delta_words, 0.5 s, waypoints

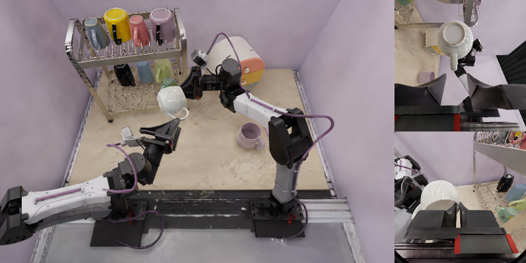R -71 568 480, -99 -6 -9, -10 21 97, 6. L -68 562 334, 25 -4 97, 1 -100 -5, 56. Camera 858, 0 87 49, 100 -1 0

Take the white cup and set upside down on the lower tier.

R tipaway 0 close 6 L right 4 up 11 away 9 tipnear 9 ccw 2 tipright 2 close 1
